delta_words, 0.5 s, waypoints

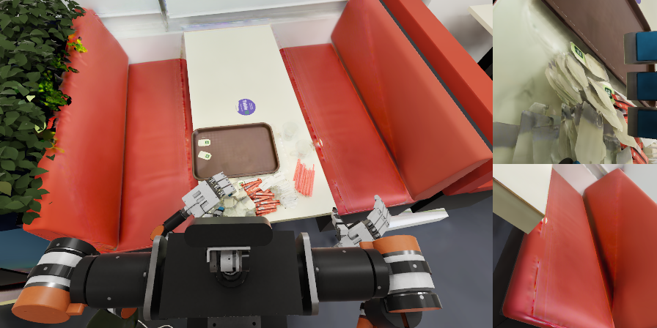R 450 1079 390, -1 63 78, -100 3 -4, 142, tips -102 -34 149, -164 -200 127, -135 -219 125, -105 -237 123. L -78 1065 426, 22 90 36, 35 -42 84, 44, tips -101 62 137, -103 122 138, -75 136 136, -45 145 129. Camera 1142, 1 87 50, 100 -2 0

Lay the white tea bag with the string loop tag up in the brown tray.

Ri500500500 L right 1 down 25 away 5 tipaway 4 ccw 8 tipleft 7 close 3t501502499i503496498m503496498r502496497
